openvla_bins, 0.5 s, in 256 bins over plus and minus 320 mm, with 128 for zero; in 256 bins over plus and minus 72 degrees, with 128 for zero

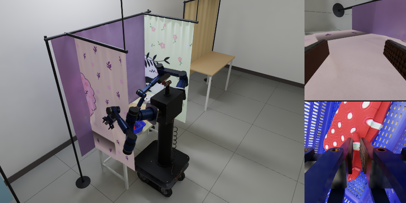R -240 217 2507, -47 84 26, 43 -4 90, 9. L -438 229 2150, -45 49 75, -66 -75 9, 75. Camera 1625, 0 -84 -55

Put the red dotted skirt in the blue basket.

128 130 128 128 128 128 0 128 128 128 128 128 128 254
